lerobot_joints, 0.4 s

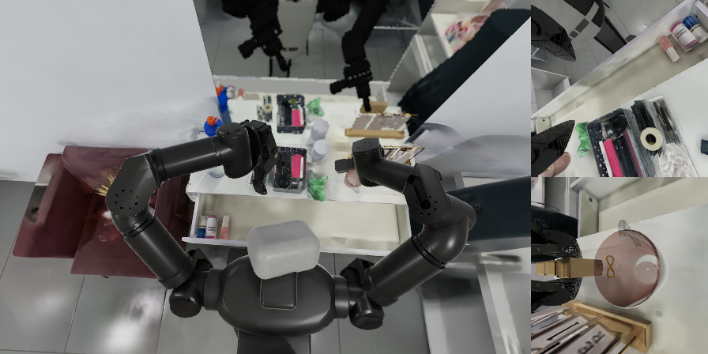R joints 31 -154 -14 -114 -46 44 51, 437 -425 69, 1 -51 -86, 100 1 1, 25. L joints 40 150 66 -107 -112 -33 72, 339 16 209, -27 -25 -93, 86 -50 -11, 92. Camera 58 32 1018, 36 2 -93, 6 -100 0
{"right_j1.pos": 30.6, "right_j2.pos": -153.7, "right_j3.pos": -14.1, "right_j4.pos": -114.2, "right_j5.pos": -45.6, "right_j6.pos": 43.6, "right_j7.pos": 51.2, "right_grip.pos": 27, "left_j1.pos": 40.4, "left_j2.pos": 149.9, "left_j3.pos": 66.1, "left_j4.pos": -106.8, "left_j5.pos": -112.4, "left_j6.pos": -32.9, "left_j7.pos": 72.5, "left_grip.pos": 100}

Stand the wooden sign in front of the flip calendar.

{"right_j1.pos": 31.3, "right_j2.pos": -153.6, "right_j3.pos": -14.4, "right_j4.pos": -113.1, "right_j5.pos": -45.8, "right_j6.pos": 43.4, "right_j7.pos": 52.0, "right_grip.pos": 0, "left_j1.pos": 40.4, "left_j2.pos": 149.9, "left_j3.pos": 66.1, "left_j4.pos": -106.8, "left_j5.pos": -112.4, "left_j6.pos": -32.9, "left_j7.pos": 72.5, "left_grip.pos": 100}
